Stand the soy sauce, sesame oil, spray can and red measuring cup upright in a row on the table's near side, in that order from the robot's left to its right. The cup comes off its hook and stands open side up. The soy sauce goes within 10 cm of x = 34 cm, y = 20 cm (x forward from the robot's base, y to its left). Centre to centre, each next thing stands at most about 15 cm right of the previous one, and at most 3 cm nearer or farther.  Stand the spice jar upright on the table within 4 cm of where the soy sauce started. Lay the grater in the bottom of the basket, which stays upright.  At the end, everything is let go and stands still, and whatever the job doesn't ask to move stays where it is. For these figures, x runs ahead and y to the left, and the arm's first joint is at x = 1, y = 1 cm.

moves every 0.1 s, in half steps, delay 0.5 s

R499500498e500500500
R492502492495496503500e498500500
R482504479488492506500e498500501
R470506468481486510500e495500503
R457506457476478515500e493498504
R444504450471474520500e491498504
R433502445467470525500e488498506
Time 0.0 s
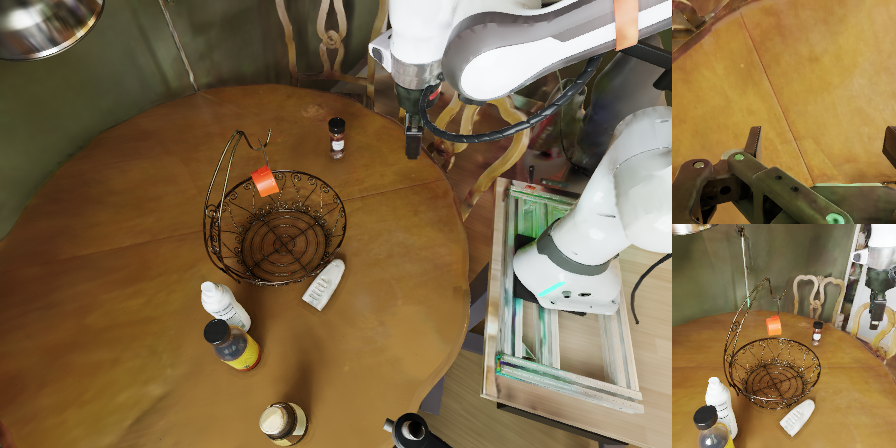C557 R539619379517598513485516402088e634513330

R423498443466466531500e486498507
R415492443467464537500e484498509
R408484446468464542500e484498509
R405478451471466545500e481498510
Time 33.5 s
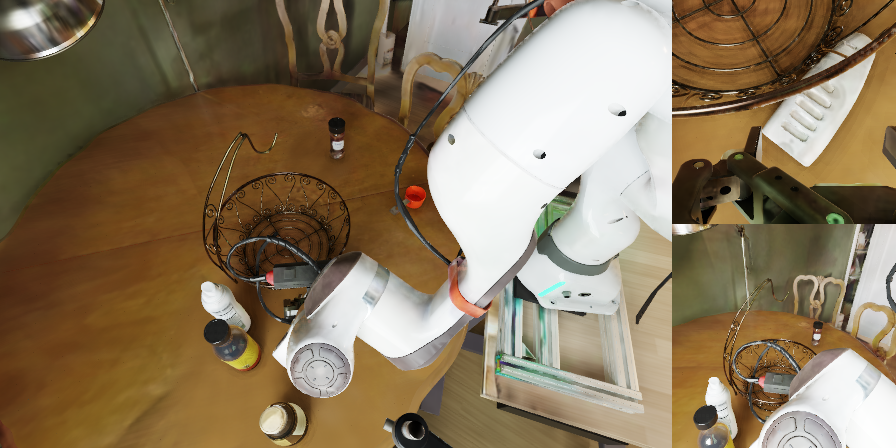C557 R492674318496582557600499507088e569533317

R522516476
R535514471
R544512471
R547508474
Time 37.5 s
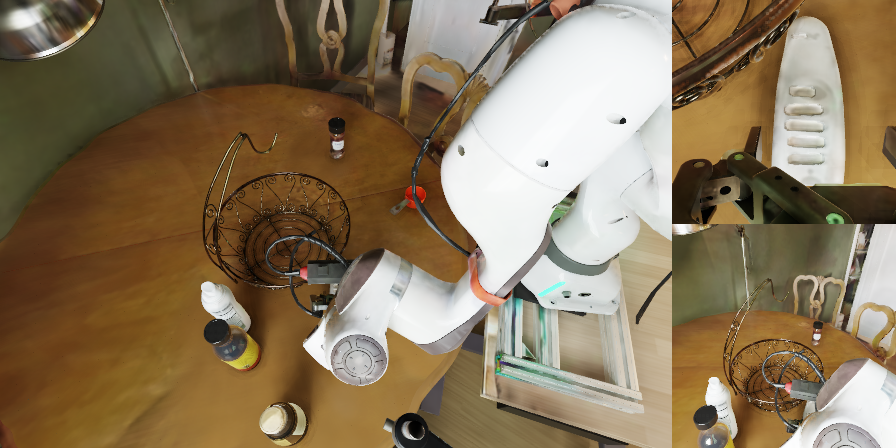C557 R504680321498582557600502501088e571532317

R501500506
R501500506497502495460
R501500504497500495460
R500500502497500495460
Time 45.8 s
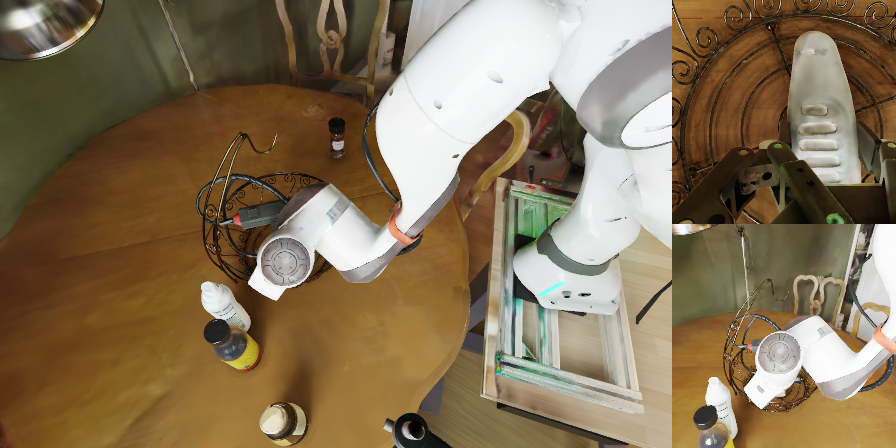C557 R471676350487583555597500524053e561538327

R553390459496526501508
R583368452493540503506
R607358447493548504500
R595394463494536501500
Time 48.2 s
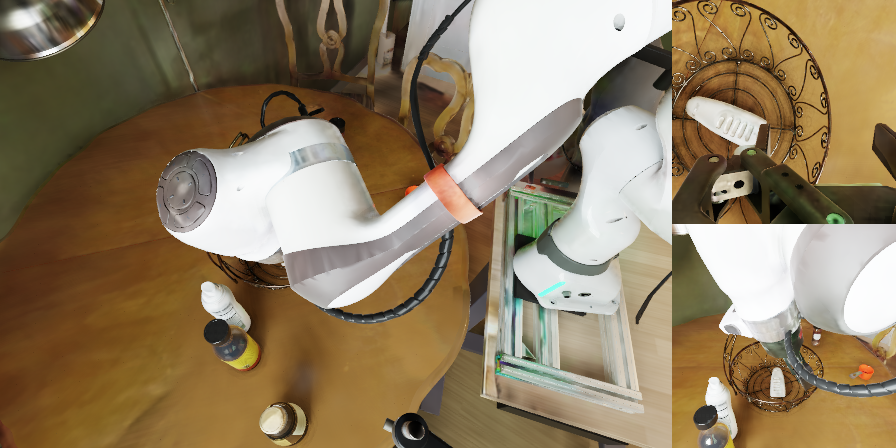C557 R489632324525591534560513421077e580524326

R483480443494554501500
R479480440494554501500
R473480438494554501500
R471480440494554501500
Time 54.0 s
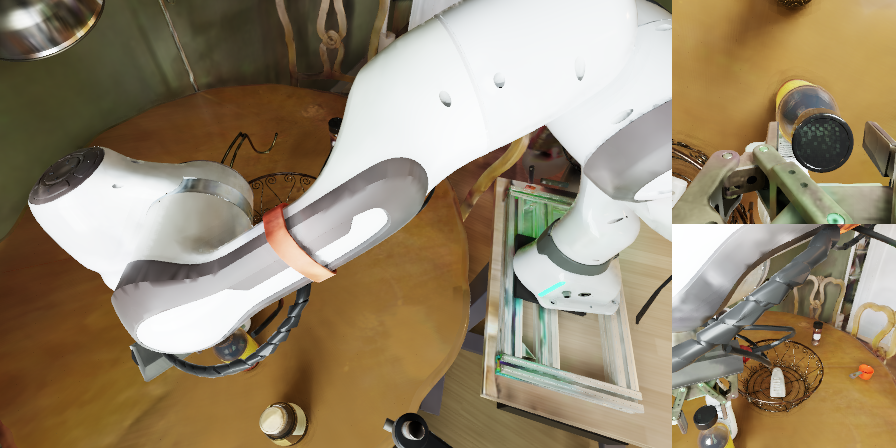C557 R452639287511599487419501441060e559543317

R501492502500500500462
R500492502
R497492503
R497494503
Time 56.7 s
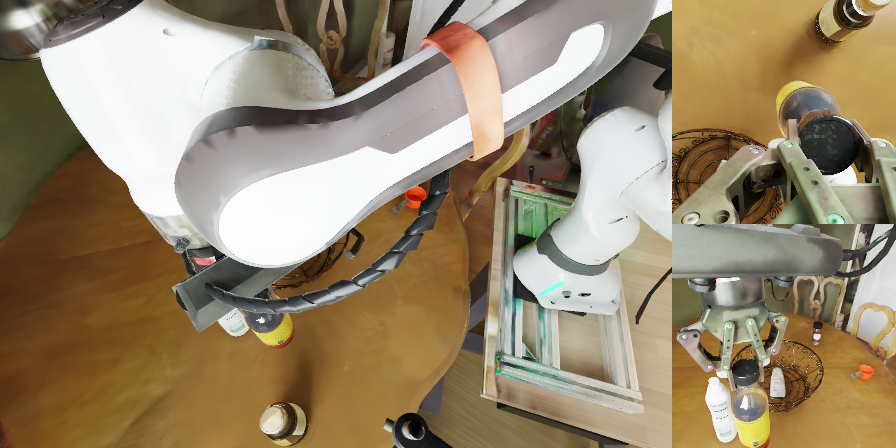C557 R474610292511598486422500438039e583522325

R583516556
R581516558
R577514559497498505490
R574514560497498505490
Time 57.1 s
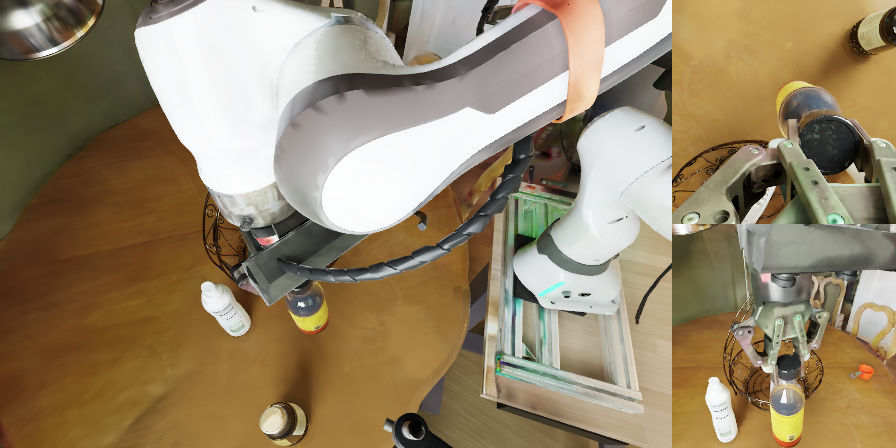C557 R488610298513598487421502438039e595517330

R572516562497500505490
R571516564497500505490
R569518563497500505490
R567516565495500505490
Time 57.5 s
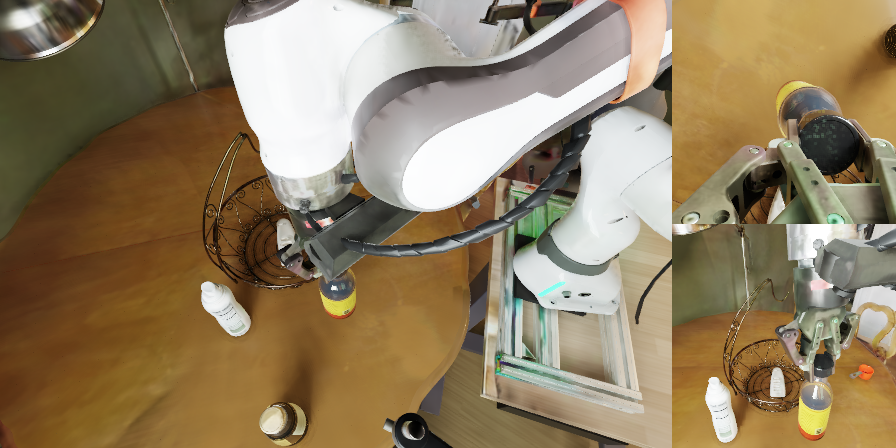C557 R501613305513598488422503438039e606514334

R566518563495500505490
R564520562495500505490
R564522562497500505490
R562526560497500505490
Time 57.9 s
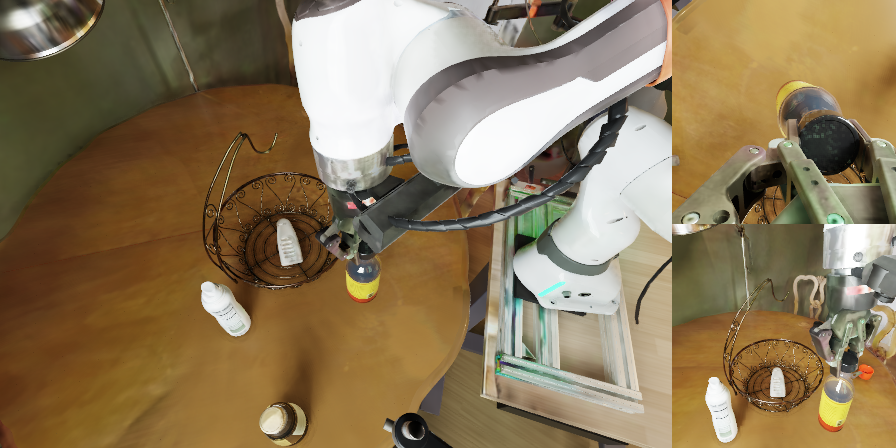C557 R512616314514598489423503437039e617512338

R559534557496500507490
R554540552494500507490
R535532537494500507490
R523534526495500505490
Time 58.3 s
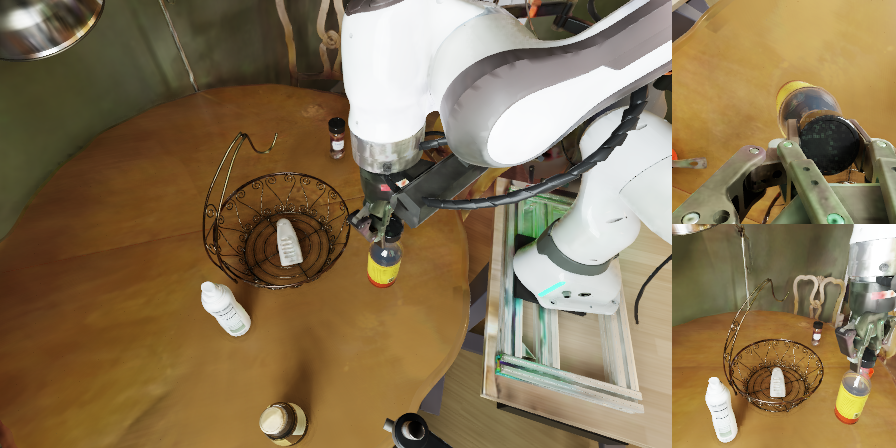C557 R523619323514598488423503436039e627513342

R510534517497500505490
R505536515
R501534515
R497530514
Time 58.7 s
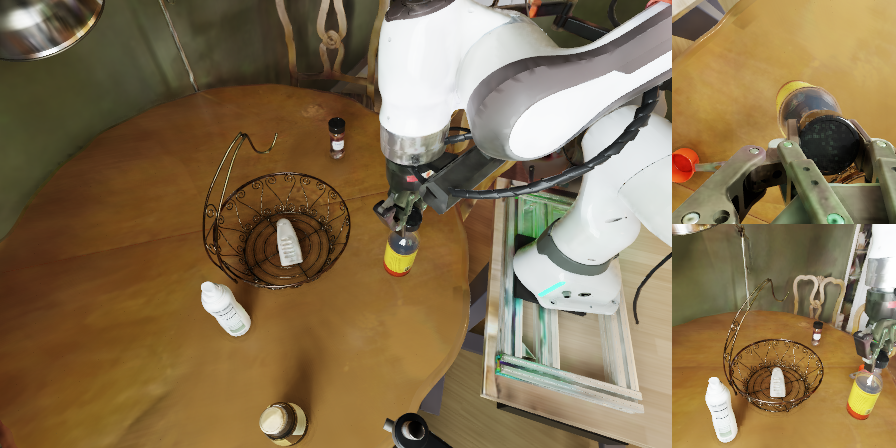C557 R533625331514598489424503436039e635514344

R491524512
R487522511
R485520511
R483522510
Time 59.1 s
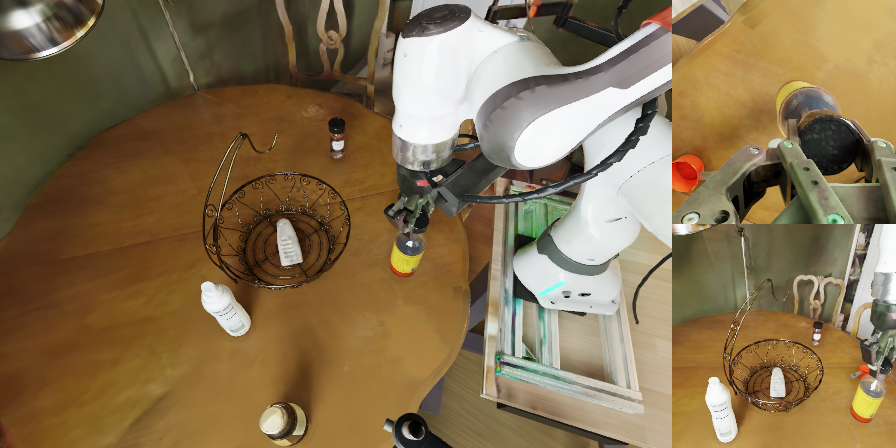C557 R537630333513598488424502435039e637514344

R483524510
R483520510
R483514510
R483508510
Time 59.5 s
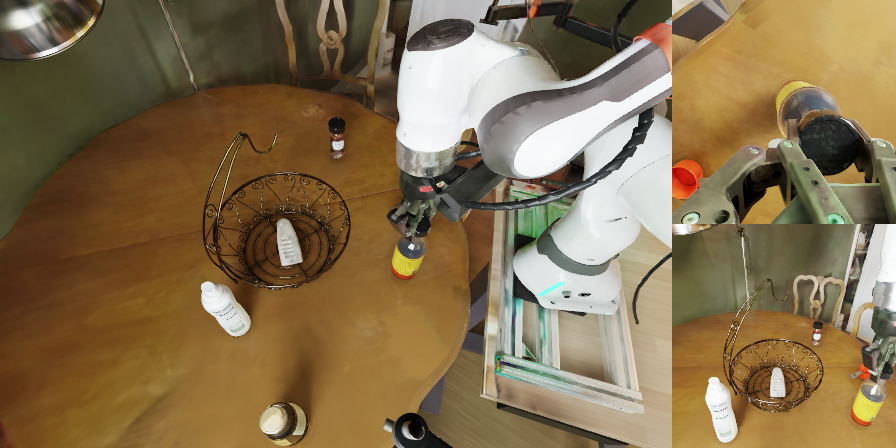C557 R538634334512599488424501435039e637514344

R482506508
R482504508
R484504507
R487500503
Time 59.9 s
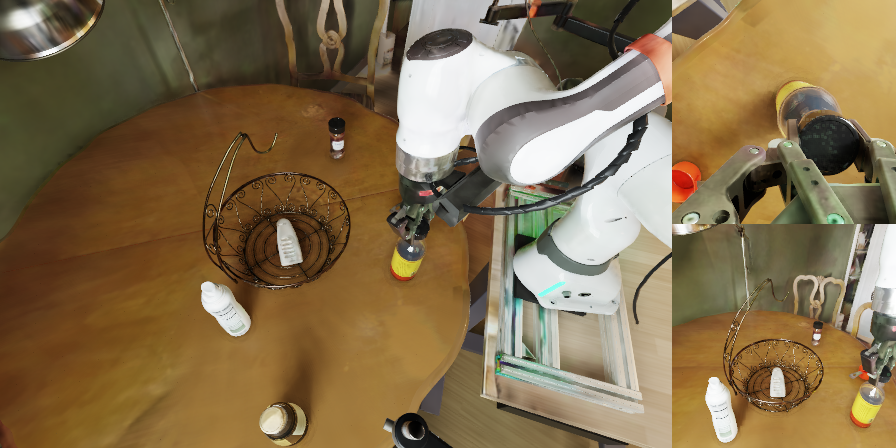C557 R538637334512599488424501435039e636514344

R490498500
R493496496
R496496493
R500498492
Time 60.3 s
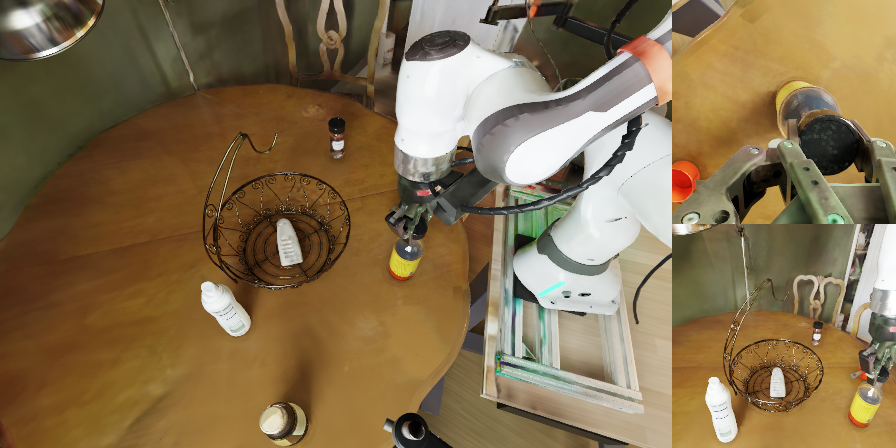C557 R537638335511599488424501435039e635514344

R502498492
R503498495
R503498497
hold
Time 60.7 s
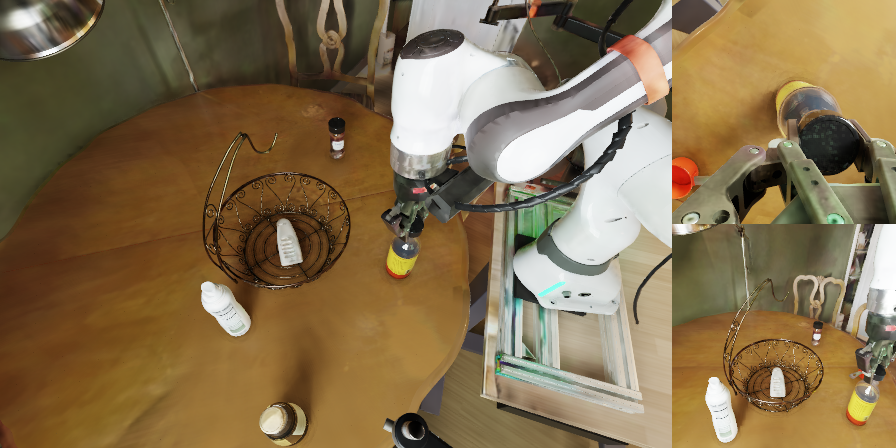C557 R536638336511599488424500436039e633514344

hold
hold
R502502500
R502506500
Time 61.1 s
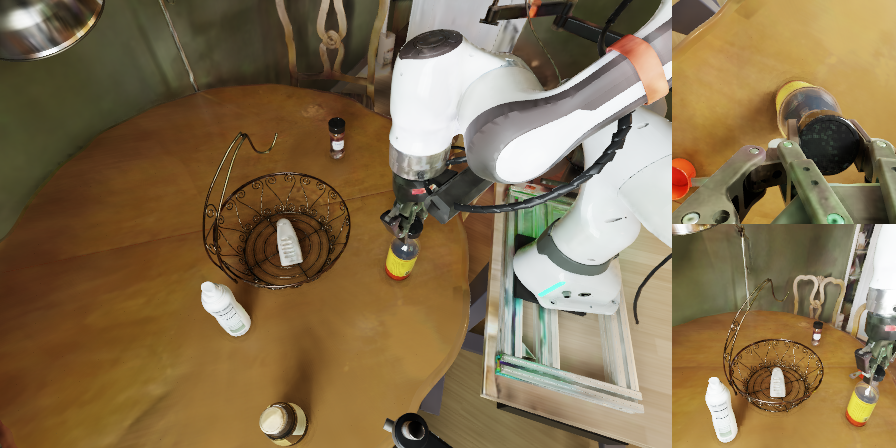C557 R536638335511599487424500436039e633514344

R502506500500500500533
R502506500500500500533
R502506500500500500533
R504506499500500500525
R506486499500500498517
R506464499500500498508
R495428486502492500500
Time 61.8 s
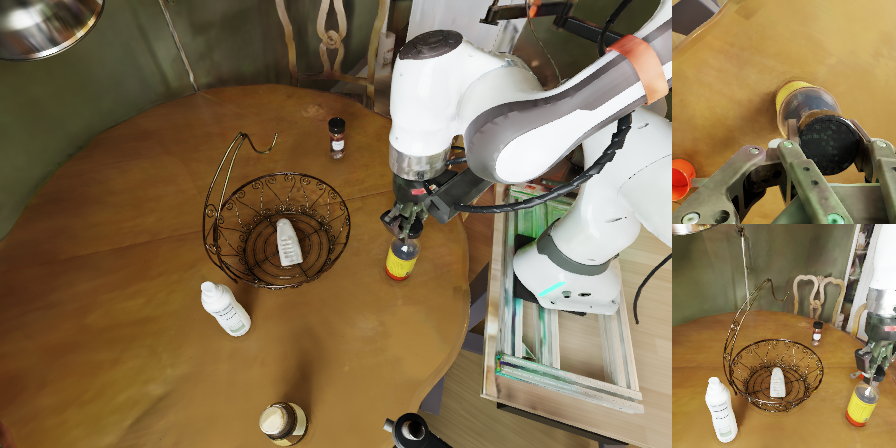C557 R536638335511599487424500436043e633513344

R483402476503486503500
R469394456507474506500
R457398445510466509500
R470434460511472505500
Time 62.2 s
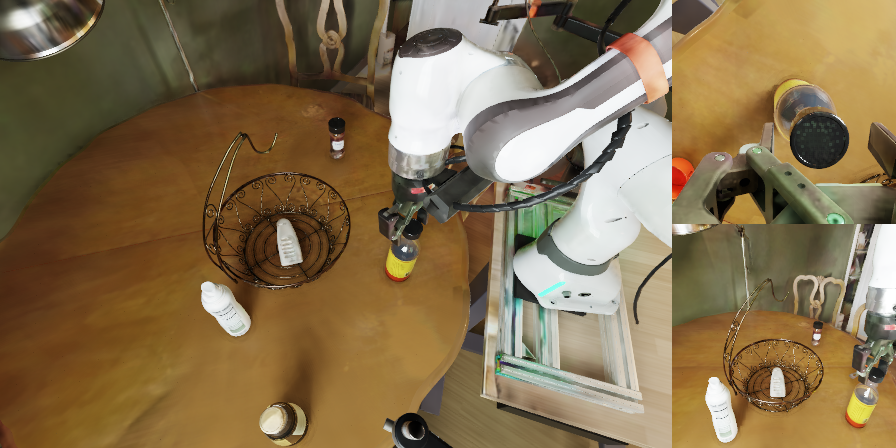C557 R535637335511599487424500436072e633514344

R484466480510482500500
R498492501509492498500
R503504513507496497500
R503508515507496497500
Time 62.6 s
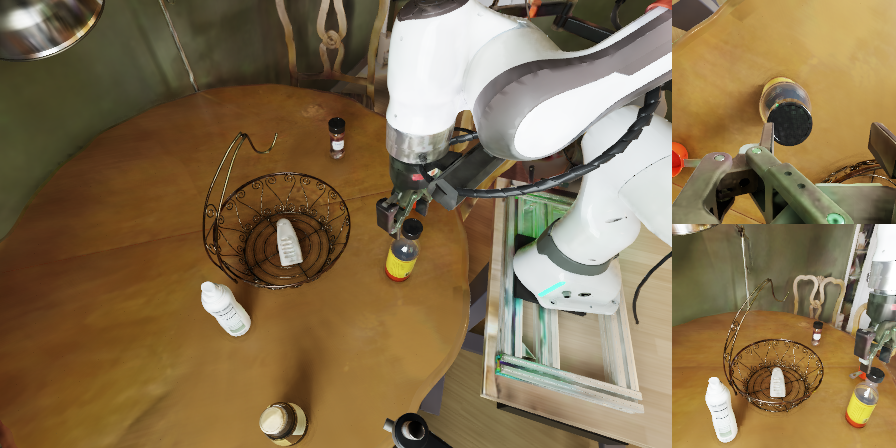C557 R531624331509599487429498430072e637514345

R503508515507498497500
R503508513507498497500
R502506509
R501502506
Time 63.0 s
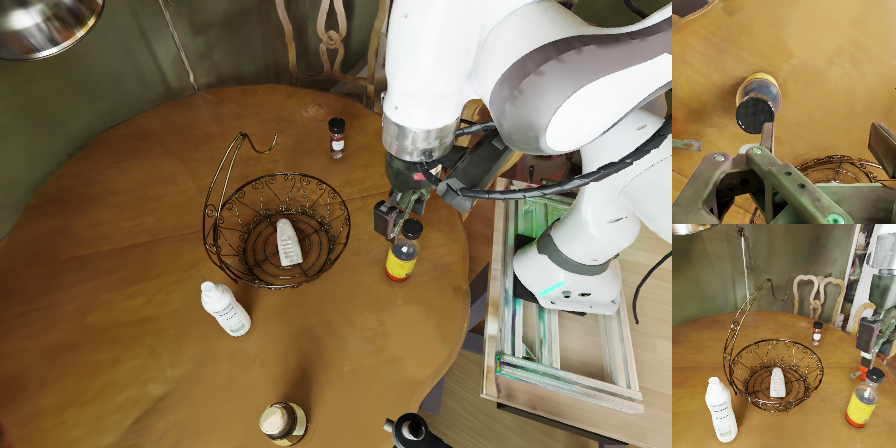C557 R528616325508599489435497424072e637514345

hold
hold
R498498500e499500498
R497498497500498500500e497500497
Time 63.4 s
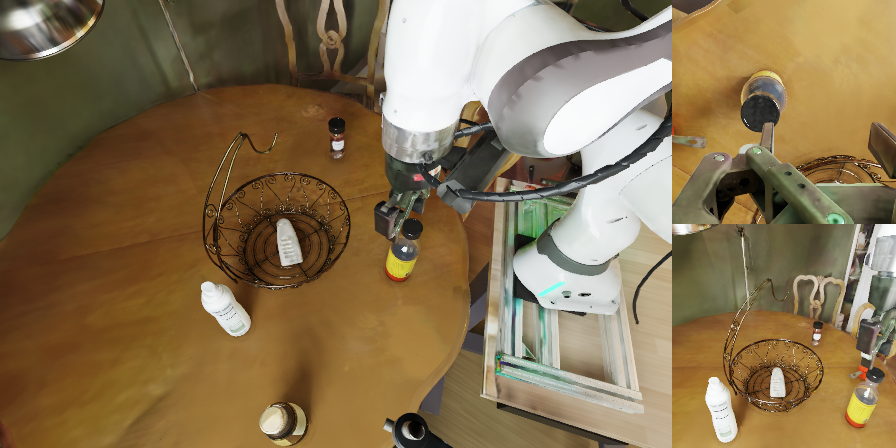C557 R528617326509599492436499423072e637514345

R493498494498494500500e493498496
R490498491496488499500e487496495
R484496488494482501500e481496494
R480496481492476500500e475494492
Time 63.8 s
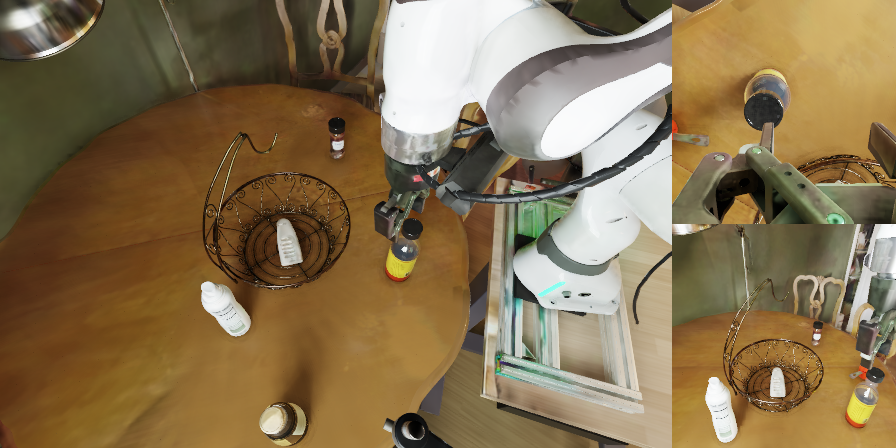C557 R528618327509599493436500423072e636514345

R475496474487472501500e470494489
R470496468485466501500e464494487
R467496466484462500500e458494486
R461496464484458500500e452494485
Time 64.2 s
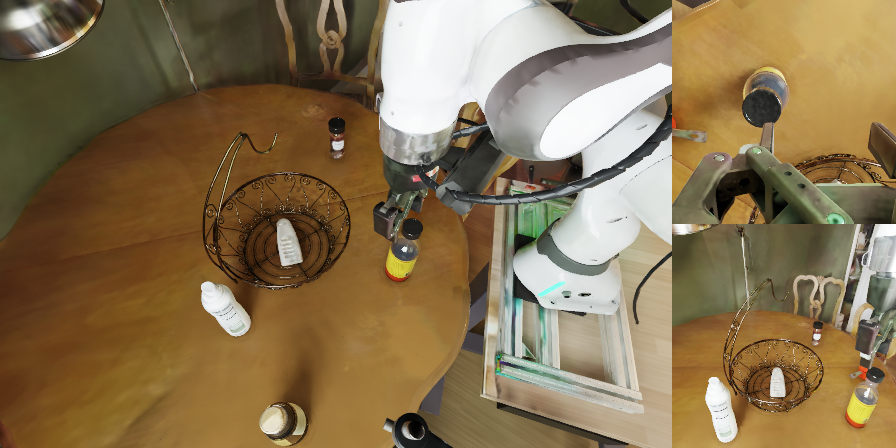C557 R528617327509599493439500421072e636514344

R458496461483456502500e449494482
R455496457481452504500e445494481
R451496454481448504500e443496481
R450498451478446505500e439498482
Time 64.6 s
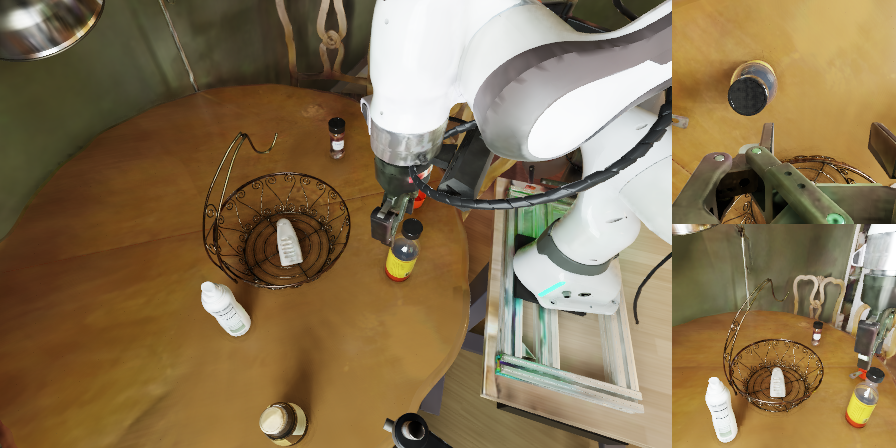C557 R524616324509599491451497413072e632513343

R446498448478444507500e435498481
R443498446475442509500e433500480
R441500443475440509500e431502480
R440500441473438510500e429504479
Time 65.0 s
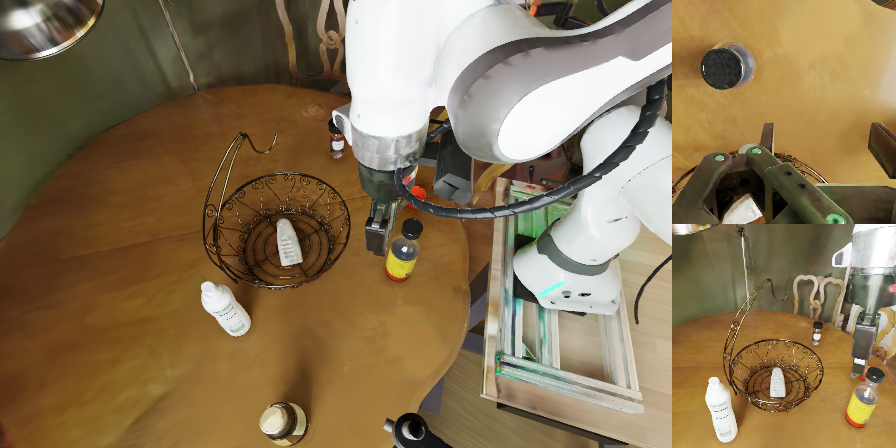C557 R519616319510599487473490404072e626512341

R438502438473436512500e429508479
R437502436472436516500e429510479
R435502436471436518500e429512479
R435502434471436520500e430514482
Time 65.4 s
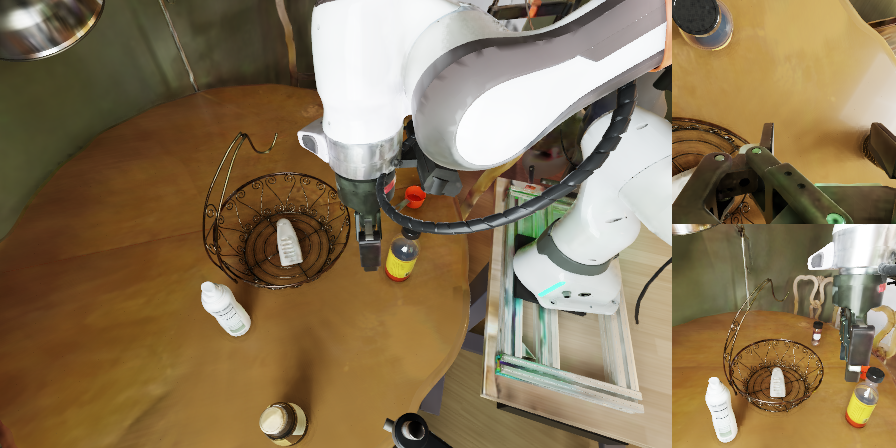C557 R512616312512597480503480402072e618512338

R436504432471436520500e430516482
R438504432468438521500e430518484
R438504432468440523500e432520484
R438504432467440525500e434522485
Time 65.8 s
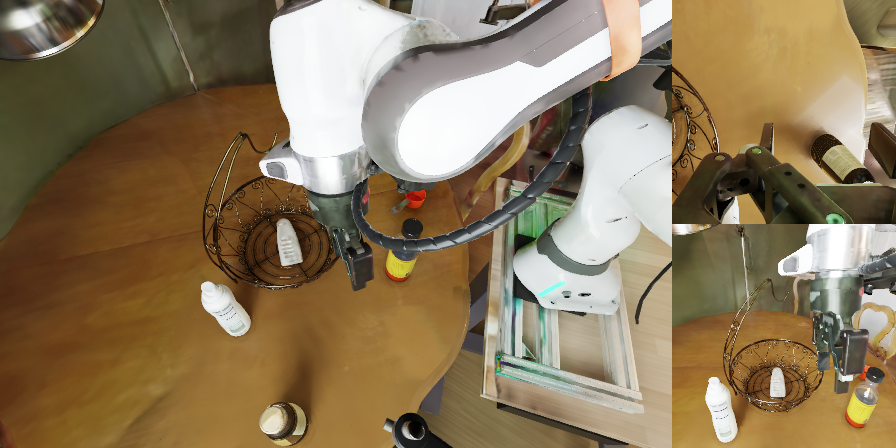C557 R504616304513595472535469412072e608513335

R439504435469442526500e436524485
R440504433469444528500e438526485
R442504433469446528500e440526486
R443504435468448530500e441528488
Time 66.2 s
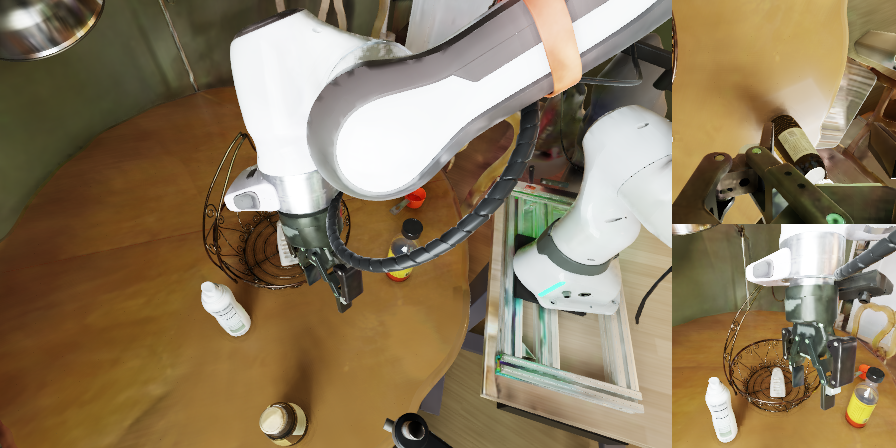C557 R496618294515592464565464433072e599515332

R446504440468452530500e445528489
R448502443471456528500e449528490
R451502445473458529500e453526491
R455500448473462529500e455526492
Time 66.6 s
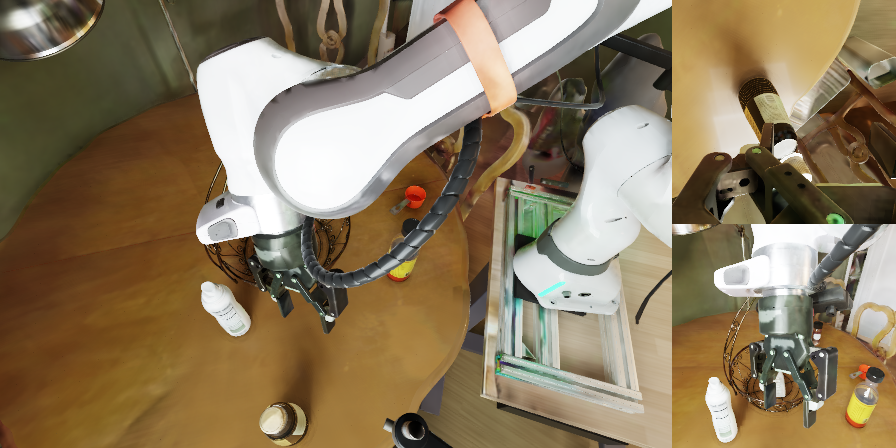C557 R489619285516588455586465462072e590518330

R458498451473464527500e459526492
R461498456476468525500e463524493
R464498459478472524500e466522494
R465496463480476522500e472520496
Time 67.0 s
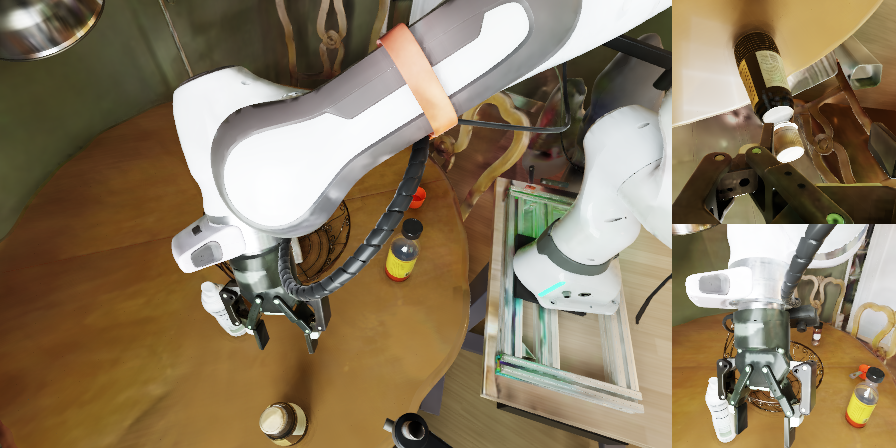C557 R482621277516583447596474489072e582522329

R471496467483480519500e476518497
R476494472484484515500e481514495
R481494477487490511500e486510497
R483492484489494510500e490506498
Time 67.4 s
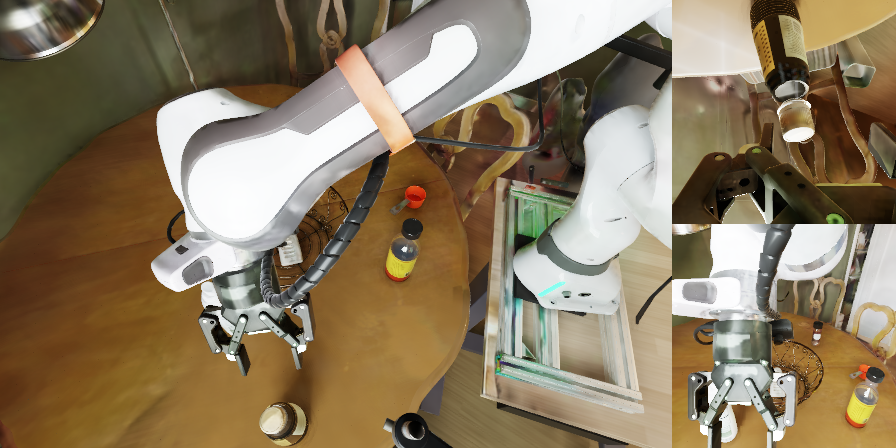C557 R478622270517579441599486510072e577525328

R488492489492496506500e496504499
R490490491495500505500
R492490492
R494490492
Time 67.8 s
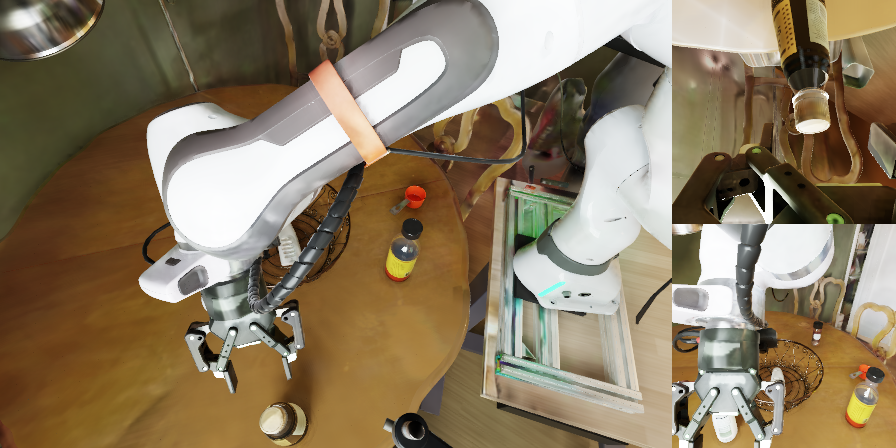C557 R475623266517576437598496521072e573528327

R494490492
R495492495
R497494497
hold
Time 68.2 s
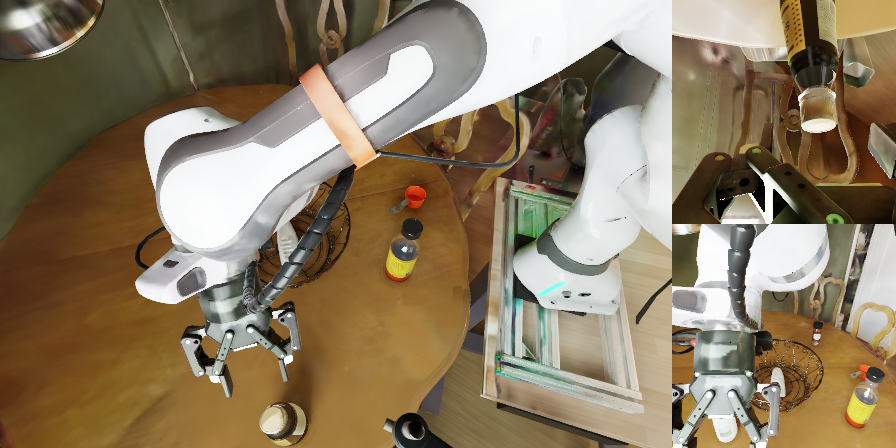C557 R474624266517575436597498524072e572529327

hold
hold
hold
R511508496
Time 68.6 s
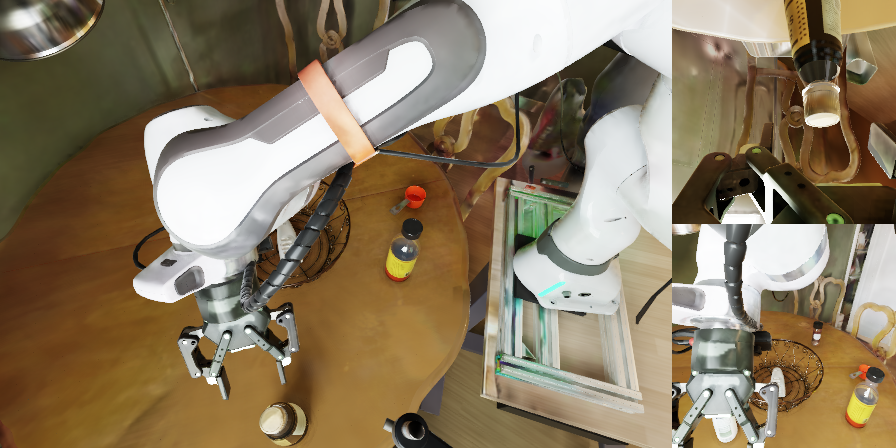C557 R473622265516574435597499524072e572529327

R523514491
R530532476
R535544465
R530538470
R525536471
R518534474
R514534476
